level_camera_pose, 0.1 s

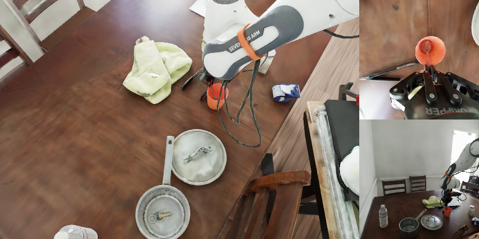R 106 723 521, 0 100 0, -67 0 -74, 12. Camera 825, 0 89 46, 100 0 0
R526681380500600500433500426012

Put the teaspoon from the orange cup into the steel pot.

R526680381500600500433500426000
